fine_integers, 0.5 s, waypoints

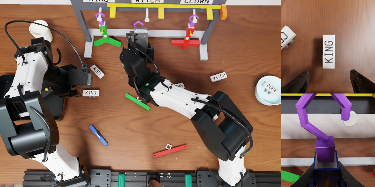R 471 54 185, 97 -1 -23, 0 -100 1, 23. L 317 269 90, 0 -41 -91, -100 -1 1, 53. Camera 10 43 892, 34 1 -94, 1 -100 0
47062,5386,18522,24620,-7,19398,2317,31679,26879,8994,20003,-19754,4179,5291

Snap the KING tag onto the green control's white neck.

48564,5607,18364,24652,-78,19453,655,31695,26890,9018,20011,-19763,4192,5338
